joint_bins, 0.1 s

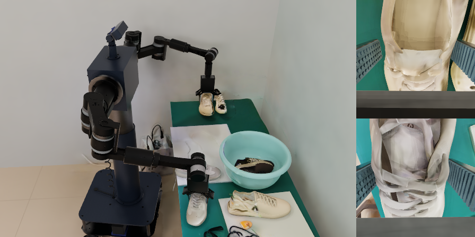R joints -12 25 -71 103 75 -81, 477 -453 51, 3 25 -97, 99 -11 0, 74. L joints 8 37 -71 97 -85 64, 484 465 42, -1 8 -100, 99 13 0, 83. Camera 491 -1561 1277, -8 82 -56, 99 10 0

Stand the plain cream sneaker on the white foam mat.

128 128 128 128 128 128 102 128 129 129 128 128 127 254
